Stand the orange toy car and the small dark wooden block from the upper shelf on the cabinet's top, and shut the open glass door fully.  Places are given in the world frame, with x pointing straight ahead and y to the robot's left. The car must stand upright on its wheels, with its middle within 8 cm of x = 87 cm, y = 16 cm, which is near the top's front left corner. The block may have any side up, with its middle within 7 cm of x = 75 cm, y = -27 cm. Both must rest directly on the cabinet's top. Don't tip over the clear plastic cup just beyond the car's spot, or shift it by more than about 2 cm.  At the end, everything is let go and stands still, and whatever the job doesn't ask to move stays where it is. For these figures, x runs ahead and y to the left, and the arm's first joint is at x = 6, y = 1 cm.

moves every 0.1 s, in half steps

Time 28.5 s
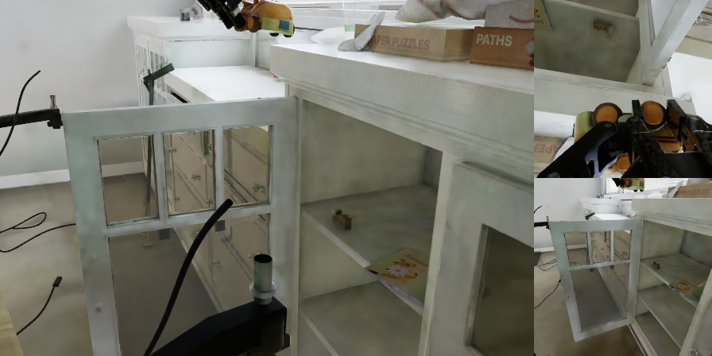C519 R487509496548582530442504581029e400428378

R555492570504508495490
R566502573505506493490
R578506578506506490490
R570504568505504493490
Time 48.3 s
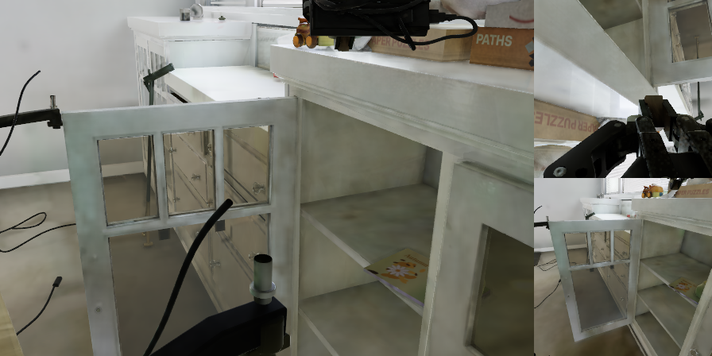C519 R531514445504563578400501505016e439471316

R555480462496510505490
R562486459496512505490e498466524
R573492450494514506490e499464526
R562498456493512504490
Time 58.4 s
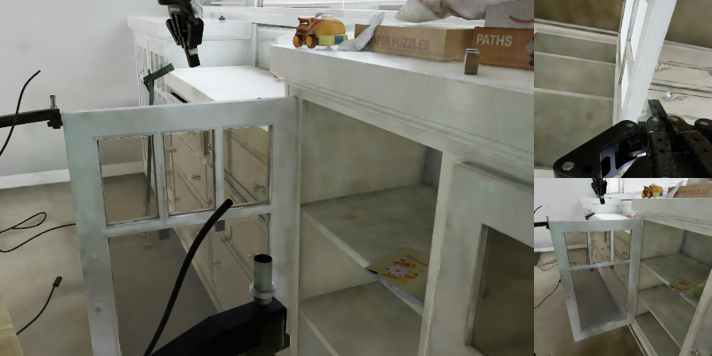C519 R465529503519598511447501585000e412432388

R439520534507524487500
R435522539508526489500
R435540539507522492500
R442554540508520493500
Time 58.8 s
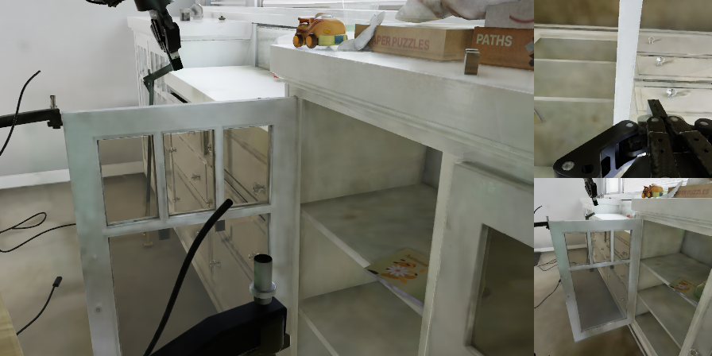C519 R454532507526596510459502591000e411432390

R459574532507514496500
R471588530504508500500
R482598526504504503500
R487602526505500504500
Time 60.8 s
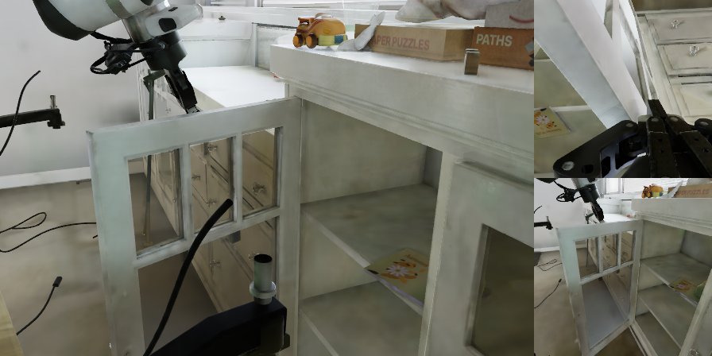C519 R468554484535593513466499594000e406431387

R547502437500498488500
R556502436503496489500
R542504451502496492500
R552504450501496490500
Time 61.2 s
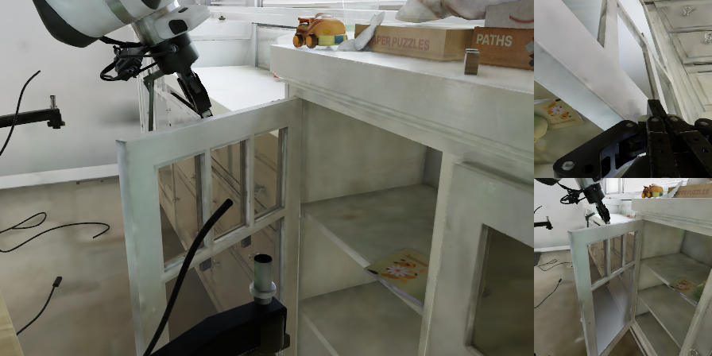C519 R475554477538591514468499595000e402430386

R559506451500494488500
R569506452502494487500
R553506463502496492500
R559508467502498492500
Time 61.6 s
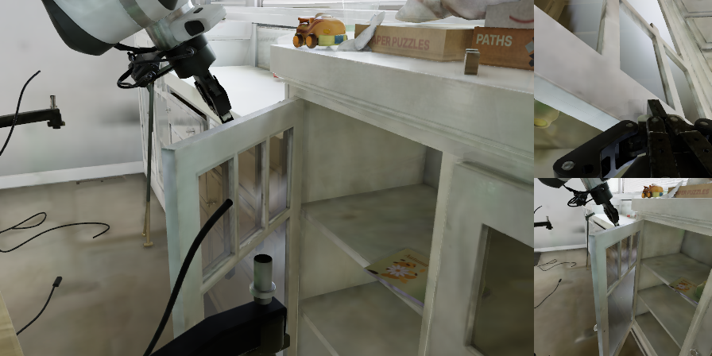C519 R485554470544589515467501594000e403430385

R563510474503498494500
R572512480505498493500
R554514495507496496500
R564514500508498498500
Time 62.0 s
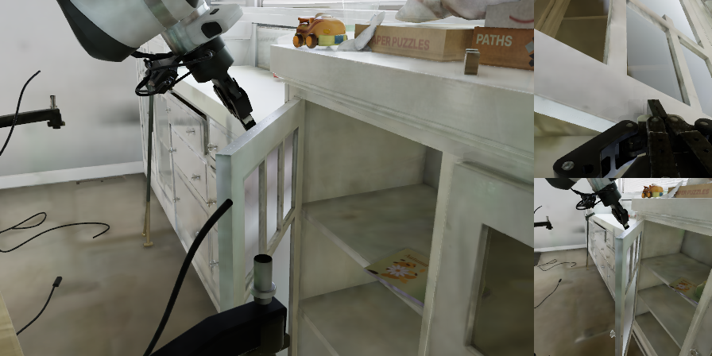C519 R496553462549586514468503595000e408430383

R574514504508496498500
R585514508509496495500
R569514512508496498500
R575514515510498497500
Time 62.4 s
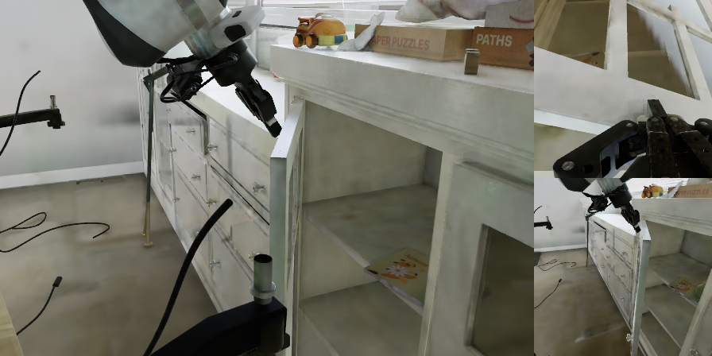C519 R507553459552584515468503595000e416432381

R582516520509498495500
R591516522508498493500
R573518523507498496500
R580518528505498497500
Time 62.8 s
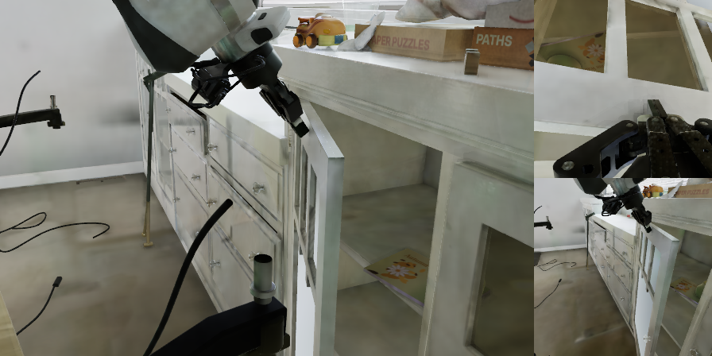C519 R518553459555582517468501595000e425435379

R579518531504498495500
R576518533503498494500e574542504
R562520532504498495500e562536509
R554520534
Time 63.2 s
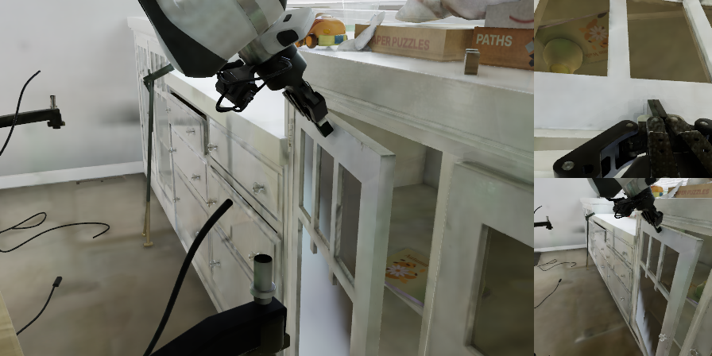C519 R528553460557580518469501595000e432438378

R543520536503498496500
R536520535
R532522532
R520522528
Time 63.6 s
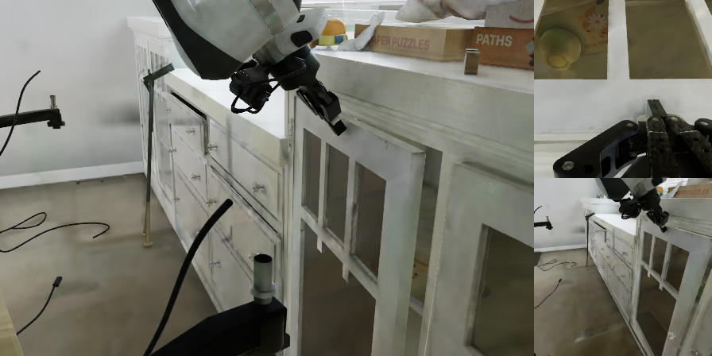C519 R534553461558579519469500595000e435441378

R517522527501496497500
R517522527
R517522527
R520522528
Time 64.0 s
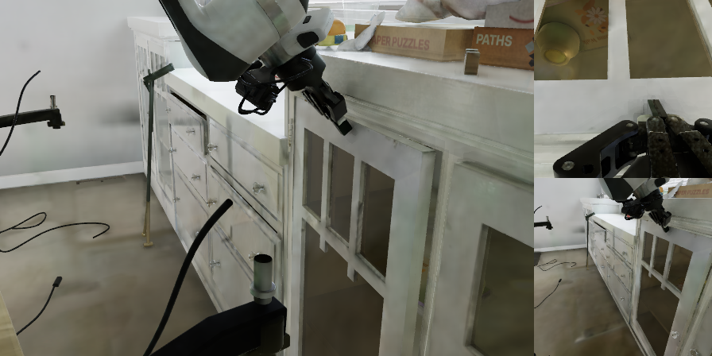C519 R536553462559578520469500595000e437442378

R517522527501498497500
R512522525
R509522525
R506522522
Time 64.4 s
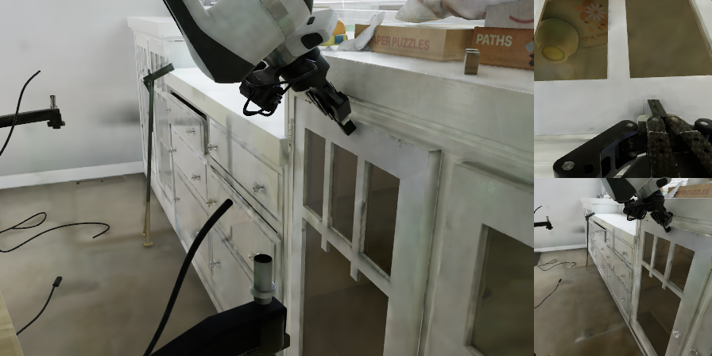C519 R538553463559578520469500595000e439443378

R503522521
R503520521
R503520521
R502518520
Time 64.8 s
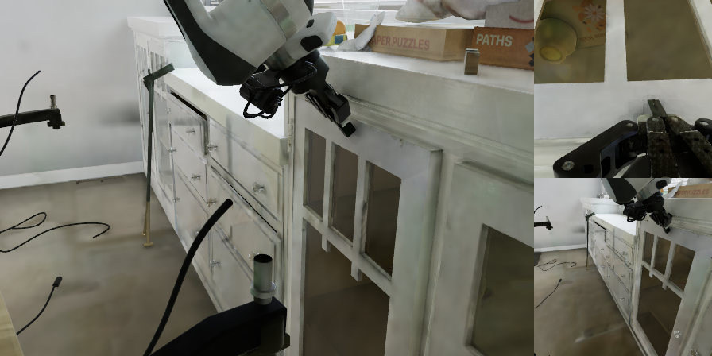C519 R538554464560578520468500595000e439444379

R503514514
R505506509
R506500503
R508496502
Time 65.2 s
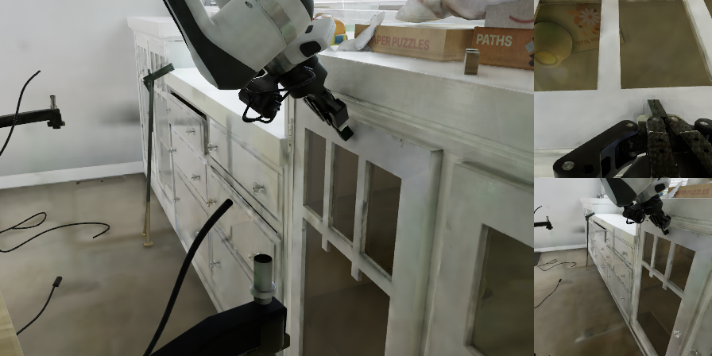C519 R537556465559578520468500595000e441445379

R507496501
R507496501
R507496501
R507496501
R507496501
R507496501
R507496501
R507496501
R493490495
R475484489
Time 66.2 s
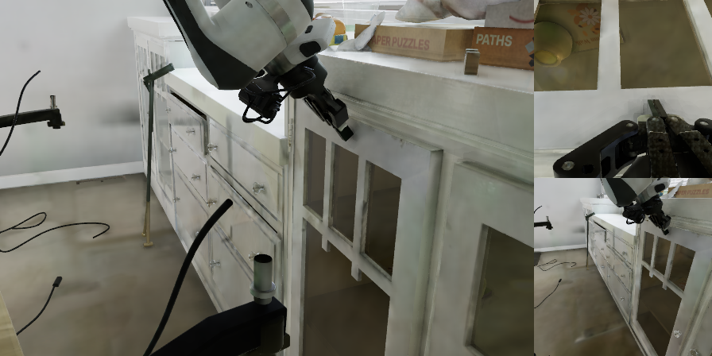C519 R537556465559578520468500595000e440444379

R454472480500500500540
R439462473499500498540
R436462472500500500540
R419456463498500501540
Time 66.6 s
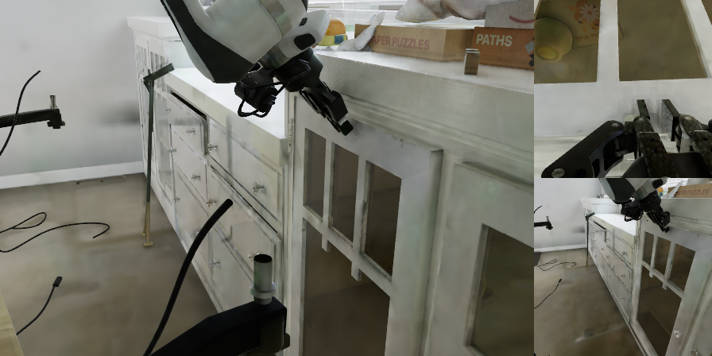C519 R536553465560577521468500595020e438443380

R409450457499500503540
R408452455497500504540
R414456452497500504540
R430474457495500503540
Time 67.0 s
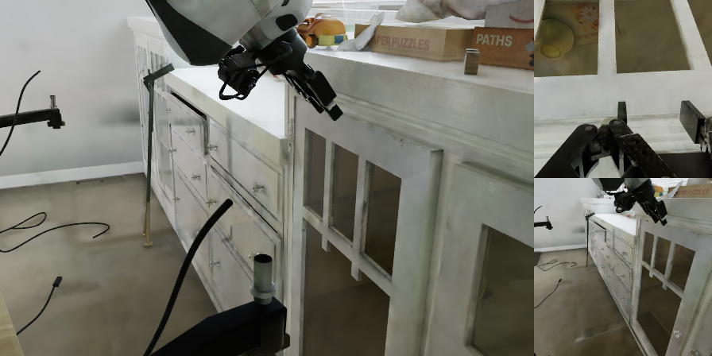C519 R529545463561576522468498595058e428436380

R443490461495498503535
R455502468496498505526
R460510474497498506517
R464510477497498506508
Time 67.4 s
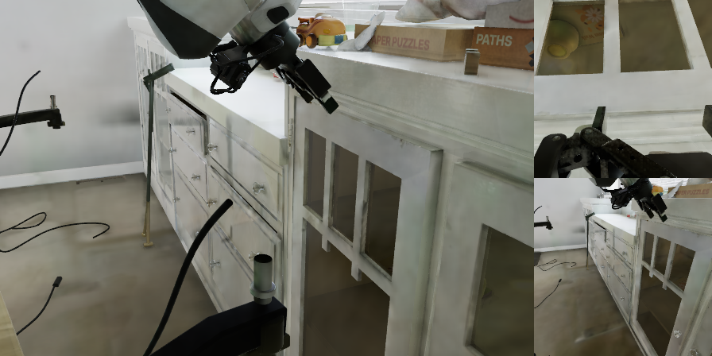C519 R527543461562576521469499595088e423435380

R465510478497498506500
R469508481
R475506484
R483504491
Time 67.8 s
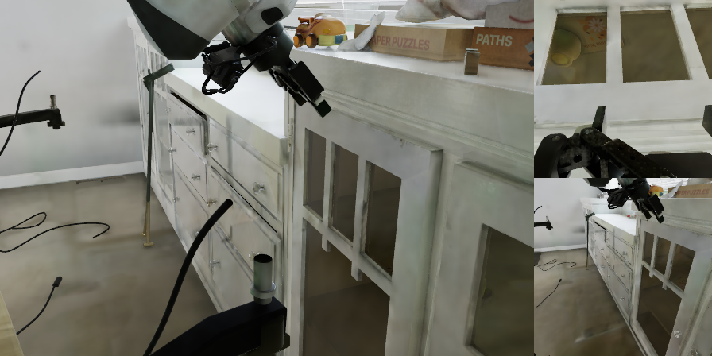C519 R523544459559578520468500595088e421433379

R493502495
hold
R504500503
R505500504
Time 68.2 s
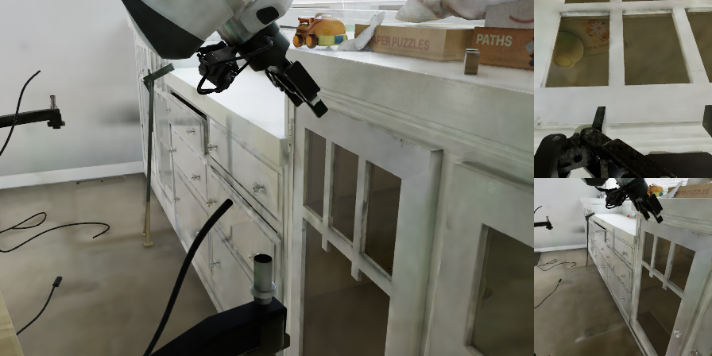C519 R522544458560578520468500595088e419433379

R505502504
R505502504
R505502504
R505502504
R505502504
R505502504
R505502504
R505502504
R503502505
R503502505
hold
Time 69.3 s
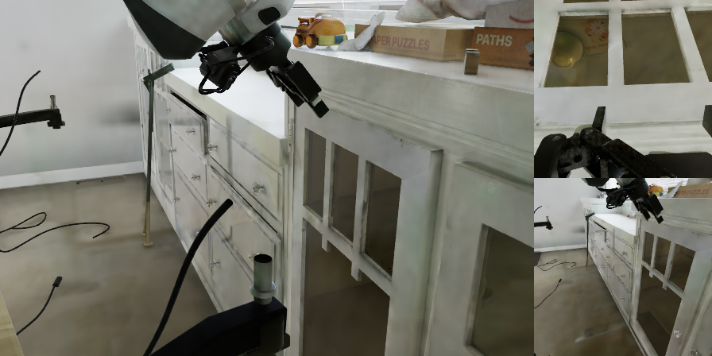C519 R522544458559578520468500595088e420433379

hold
hold
hold
hold
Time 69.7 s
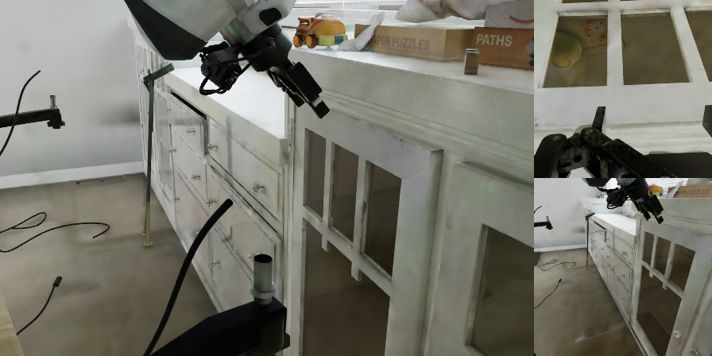C519 R522544459559578520468499595088e420433379

hold
hold
hold
hold
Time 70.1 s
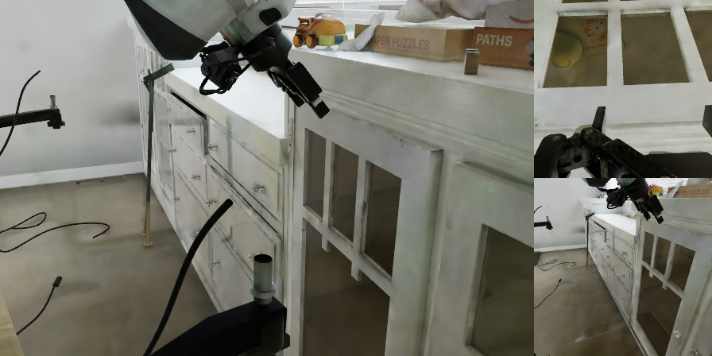C519 R522544459559578520468499595088e420433379

done
